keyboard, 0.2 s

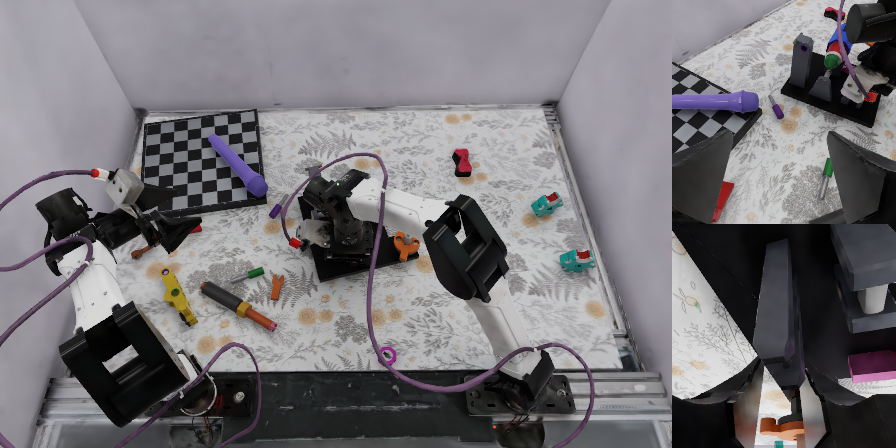R 44 929 475, 1 100 -1, 1 1 100, 28. L -301 726 479, 75 9 66, 66 -1 -75, 80. Camera 963, -2 86 51, 100 2 0

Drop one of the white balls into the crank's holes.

R> f1 s1 x3 L> x1
